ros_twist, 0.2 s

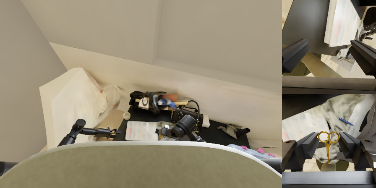R 386 -165 211, 31 2 -95, -30 -95 -12, 42. L 420 204 89, 13 -73 -67, 13 -66 74, 78. Base. Camera 118 1 982, 66 0 -75, 0 -100 0

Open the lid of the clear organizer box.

right_twist: {linear: {x: 0.000, y: 0.000, z: 0.000}, angular: {x: 0.00, y: 0.00, z: 0.00}}
right_gripper: {position: 0.000}
left_twist: {linear: {x: 0.000, y: 0.000, z: 0.000}, angular: {x: 0.00, y: 0.00, z: 0.00}}
left_gripper: {position: 0.078}
cmd_vel: {linear: {x: -0.006, y: -0.049}, angular: {z: -0.08}}
